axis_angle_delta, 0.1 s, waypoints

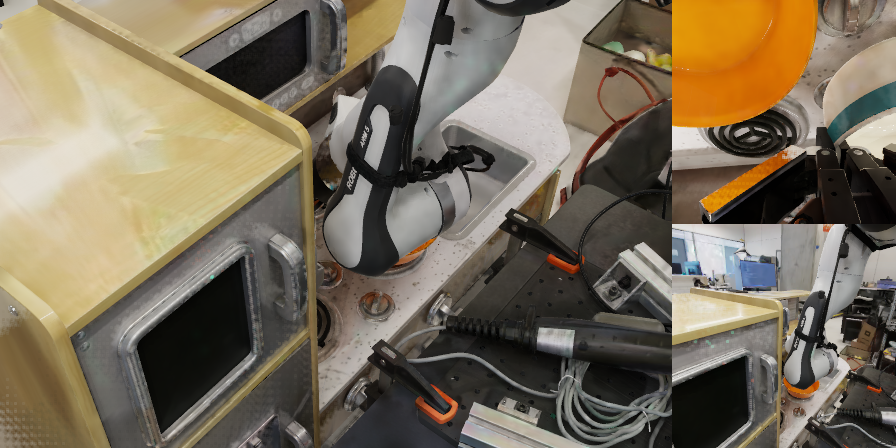R 653 -39 148, 53 -3 -85, 7 100 1, 6. Camera 34 556 991, 48 -51 -71, -73 -68 0

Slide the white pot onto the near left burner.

position: -1.5 2.4 1.8; rotation: -0.03 -0.09 1.00 10.3; gripper: 0.0
